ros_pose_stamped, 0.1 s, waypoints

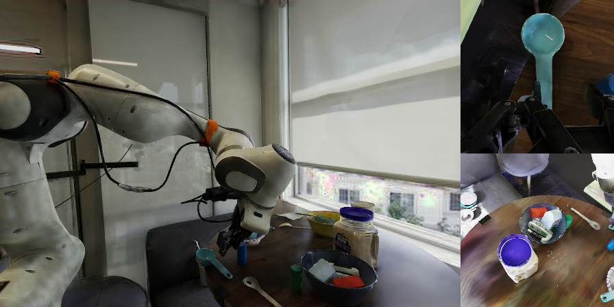R 429 27 78, -17 53 -83, 95 32 1, 49. Camera 156 -548 397, 44 90 -6, 90 -44 -2
pose: {position: {x: 0.4289, y: 0.0265, z: 0.0778}, orientation: {x: -0.557, y: -0.778, z: -0.175, w: 0.232}}
gripper: {position: 0.0490}

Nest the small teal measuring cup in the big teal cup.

pose: {position: {x: 0.4127, y: 0.0301, z: 0.0658}, orientation: {x: -0.557, y: -0.787, z: -0.155, w: 0.217}}
gripper: {position: 0.0495}
